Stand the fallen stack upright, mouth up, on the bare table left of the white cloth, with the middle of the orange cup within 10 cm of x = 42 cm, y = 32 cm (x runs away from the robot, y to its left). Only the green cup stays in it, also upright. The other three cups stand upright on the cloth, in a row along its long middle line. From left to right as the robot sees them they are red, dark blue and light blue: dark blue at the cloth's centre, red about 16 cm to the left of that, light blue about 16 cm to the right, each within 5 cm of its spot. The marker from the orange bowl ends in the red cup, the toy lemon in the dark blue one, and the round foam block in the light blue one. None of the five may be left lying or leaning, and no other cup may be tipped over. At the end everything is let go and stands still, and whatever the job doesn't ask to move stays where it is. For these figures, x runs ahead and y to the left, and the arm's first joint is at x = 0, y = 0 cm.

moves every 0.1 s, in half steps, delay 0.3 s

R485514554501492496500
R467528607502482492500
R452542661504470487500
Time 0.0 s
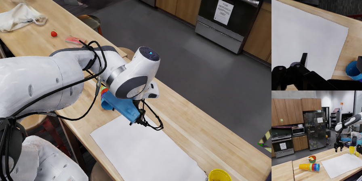C546 R487682389472596503423476560088e432575305

R444552690505464485500
R444556696506460483500
R449556694506458483500
R453554689507456484500
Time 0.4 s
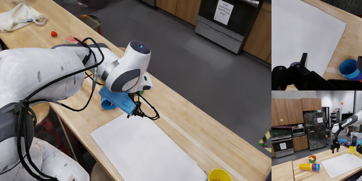C546 R481686406479598502415480548088e436573313

R459552684510454482500
R464552682512450483500
R465552680514450483500
R464554682514452483500
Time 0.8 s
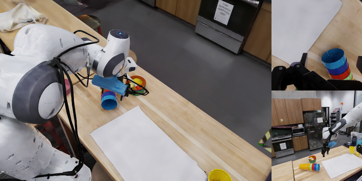C546 R472694433488599503405487527088e443573332

R464556682513454485500
R462556681513458487500
R461558679514462490500
R468556658511470491500
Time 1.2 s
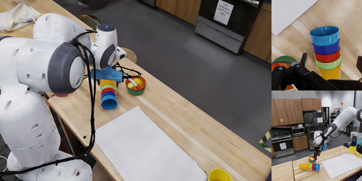C546 R465701457495600508400495503088e447578351

R474554637508478494500
R489540585505488497500
R503524541
R509508518
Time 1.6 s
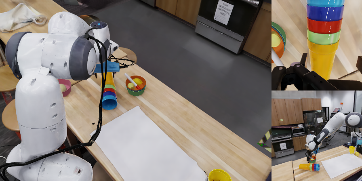C546 R458708479498599512401499488088e450585367

R510498508
R510494508
R510494508
R511494506
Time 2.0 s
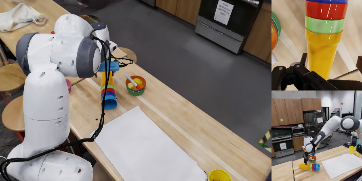C546 R458712483497599513401499486088e451590373

R511496506
R509496505
R506498502
hold
hold
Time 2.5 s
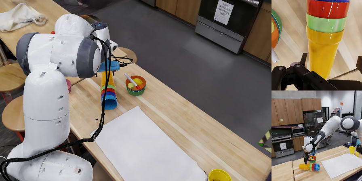C546 R459712484497599514401499485088e451590373

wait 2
R505540512500502500500
R509578524
R507598523
R501604521
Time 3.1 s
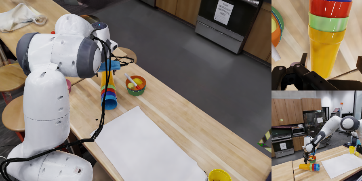C546 R459712484498599514401500485088e451591374

R498582520
R496560520
R496544520
R496540518
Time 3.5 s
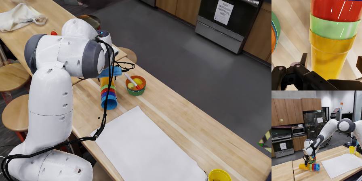C546 R460725485498599514401500485088e453596379

R495544515
R495548515
R496538513
R496526511
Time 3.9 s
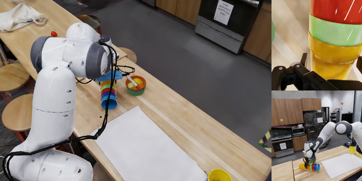C546 R460731487497599514401499484088e454600383

R497514510
R496508507
R496506507498504499460
R497506503498504499460
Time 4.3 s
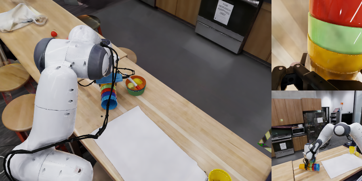C546 R460735488497599514401499484088e454602385

R497504501498504499460
R501504498498502499460
R499504496498500499460
R499504496497500501460
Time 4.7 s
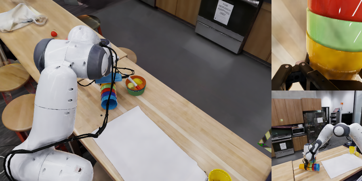C546 R459736489498599514401500485077e453603386

R499466489488490498490
R500426481478480497490
R494408475466466493490
R488396473461456491490
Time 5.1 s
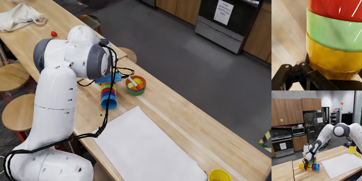C546 R459736489498599513401500485077e453603386

R481398467454446487490
R479406462449438483490
R478418463448436479490
R479430468451438478490
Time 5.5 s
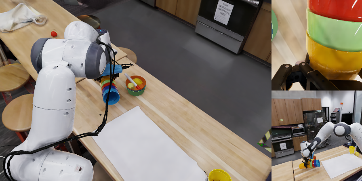C546 R459727485502600496404501472077e451602385

R481442473454440474490
R485450474454440472490
R488454473456440469490
R488452473459442465490
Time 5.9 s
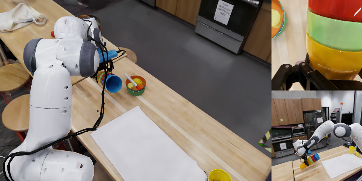C546 R456716479520594474417502445077e445603387

R487452470462442462490
R486450466462442460490
R484452459466442457490
R484456453468442456490
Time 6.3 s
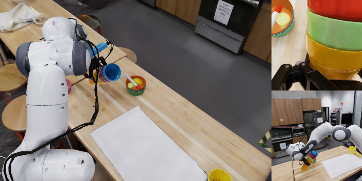C546 R454710474550579465439503421077e436606390

R485462443471444455490
R486464434474444451490
R486468428476444450490
R484472421481446448490
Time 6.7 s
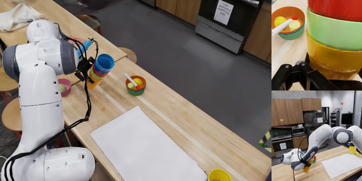C546 R450706472576559474465504406077e427607389

R482486419488448448490
R484498419493448449490
R490514427497456457490
R497524438499466466490
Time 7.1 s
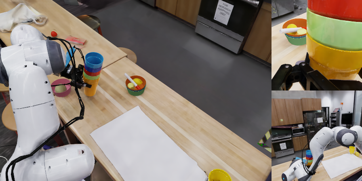C546 R445706465594534495494501400077e418606385

R509514461497484482490
R515504480497498495490
R518490491
R515484494
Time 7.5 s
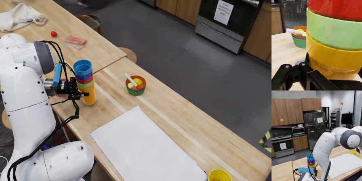C546 R442712457598516515515501401077e412606383

R509486492
R505488491
R506488489
R506490489
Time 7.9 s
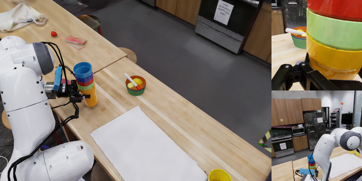C546 R443713457598515514514501401077e411607384

R504492489495502503490
R502496488
R499498489
R499500491
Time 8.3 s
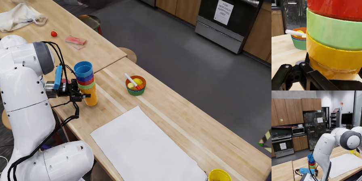C546 R444711458598516514514502401077e412606383

R499502496
hold
hold
hold
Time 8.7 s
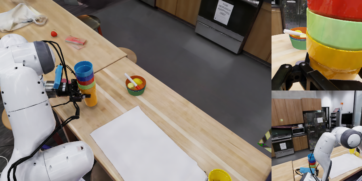C546 R444711456598517513513500401077e413605383

hold
R499522502
R499544504
R499546504
R498546506
R497534510
R496524513
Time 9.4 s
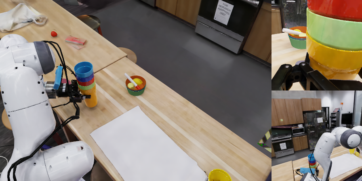C546 R444713455598517513513498401077e412606383

R496518513506502500490
R496518513506502500490
R496518511506502500514
R497518510506500500512
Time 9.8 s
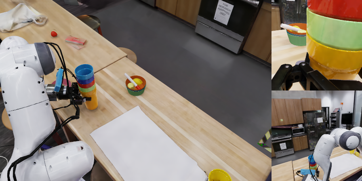C546 R445715455598516513513497401077e412607385

R500512506504500499512
R501506504502500501506
hold
hold
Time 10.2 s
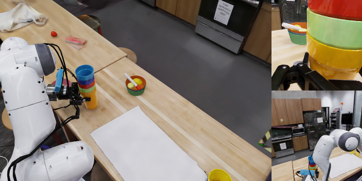C546 R444717456598517513513499401089e411609385

R448502491
R397502486499500504500
R367496482498506514500
R357488481496512524500
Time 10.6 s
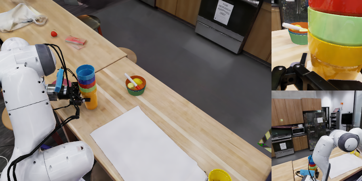C546 R444717457598517512513500401089e410610385

R381466491493524546500
R406446503489534566500
R436410521490536575500
R454388538495534580500
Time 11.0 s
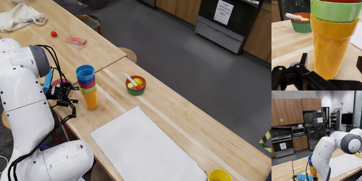C546 R423718454595529508508503400089e409609384

R473374544500530578460
R484372541502526577460
R496372539507524574460
R505374537510524573461
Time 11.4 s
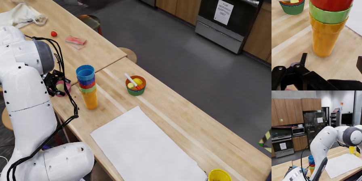C546 R414705459577562489486501401086e416600380

R521368538513522569472
R534364538516522568482
R558366534519520565492
R577370527521520564500
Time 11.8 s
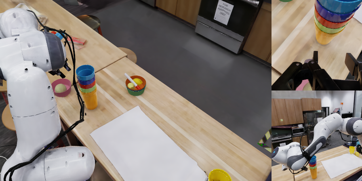C546 R415685466547587483469498405044e428590373

R606406503521516553500
R626440482519512544500
R624494454517506533500
R614534434515504526500
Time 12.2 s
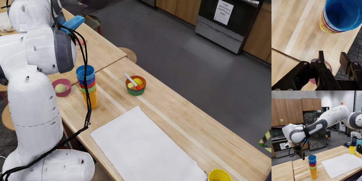C546 R427665473513598488456495410036e438583363

R562542438508498513500
R516534451505494504500
R486518466503490499500
R478506478504490499500
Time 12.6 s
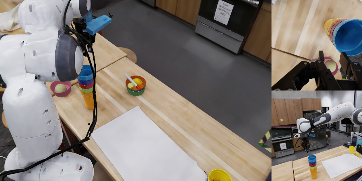C546 R447665469497600494450494413036e443579355

R485502482504492499500
R492500485504492499500
R494500485503494499500
R494500485503494499500
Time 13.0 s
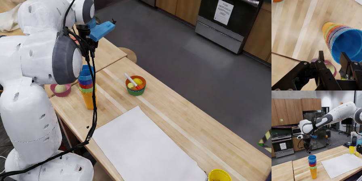C546 R446667467497600495451494413036e443577352

R494500487503494499500
R497498491
R497498495
hold
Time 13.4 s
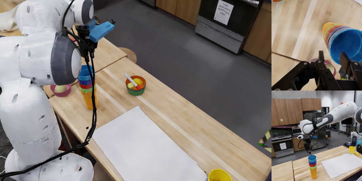C546 R445667465498600495452495412036e443577351

hold
hold
R501502503
R501502503
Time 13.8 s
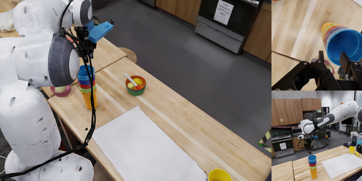C546 R445667464498600496454496411036e443576349

R501502503
R501502503
R501502503
R501502503
R503534503
R503566503
R504578501
R504574499
R504554499
R506538500
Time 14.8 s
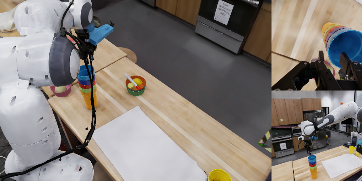C546 R445673465498600496454496411036e443577351

R506520500
R506508500
R506502500501500498464
R508502501501500498464
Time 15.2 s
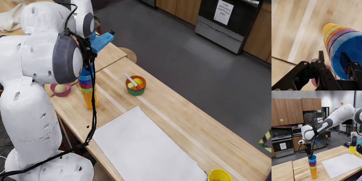C546 R444681465497600496454495411036e443578353

R506502500501500498467
R507502498501500498478
R504502499500500500488
R504500499500500500494
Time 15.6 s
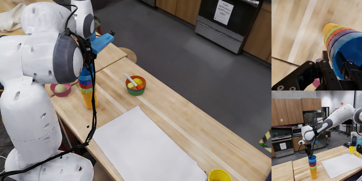C546 R445681465498600496454495411012e443578353

R504500499500500500494
R504500499500500500494
R504444499
R504388499
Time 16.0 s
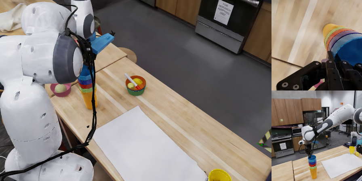C546 R445681465498600496454495411006e443578353

R503334499
R497300495
R495306490
R494326487
R507374473493500502495
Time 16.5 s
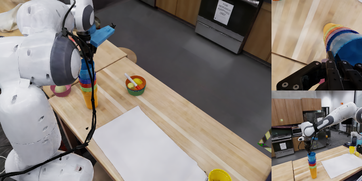C546 R446665466499600498453498412006e443576349

R521414461492500504495
R557448422492504504495
R587464389494506504495
R606474356494508504495
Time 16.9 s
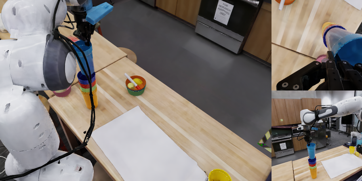C546 R448643463500600499453499412006e442575343

R611478334496508505495
R604490328496510505495
R595500331498510506495
R589516337498510506495
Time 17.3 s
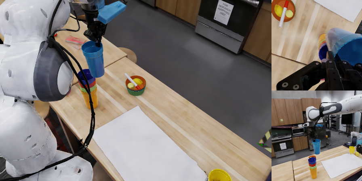C546 R467639449501600497449498414006e442573333

R588524346498510506495
R590536353499512504495
R591542362501512503495
R591550368502512501495
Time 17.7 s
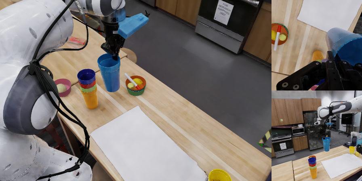C546 R485640425498600496443496418006e439572318

R592554372504512499495
R591560376504512499495
R590564380504512499495
R588570384504512501495
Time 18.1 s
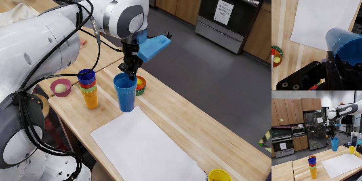C546 R502648404497600495437494423006e437573309

R589576388502512501495
R590582393502512501495
R591586395503512499495
R592592399502512501495
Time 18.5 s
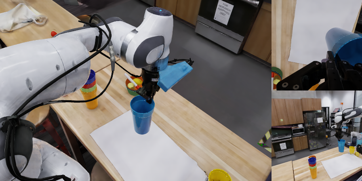C546 R518660385497600496431495428006e436574304

R594598400500512500495
R592604404500510500495
R594610406498510499495
R589612413497508501495
